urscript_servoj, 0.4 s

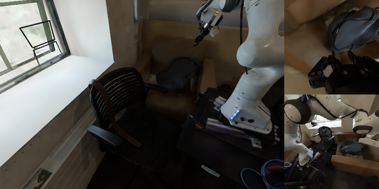R joints -51 49 -12 -77 34 133 -74, 438 -656 135, 33 -5 -94, 13 99 -1, 50. Camera 124 689 588, 43 -64 -64, -82 -57 1
servoj([-0.8857, 0.8483, -0.2132, -1.3509, 0.5964, 2.3216, -1.2958])
rq_move(111)

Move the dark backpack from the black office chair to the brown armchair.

servoj([-0.8835, 0.8443, -0.2147, -1.3498, 0.5914, 2.3083, -1.2834])
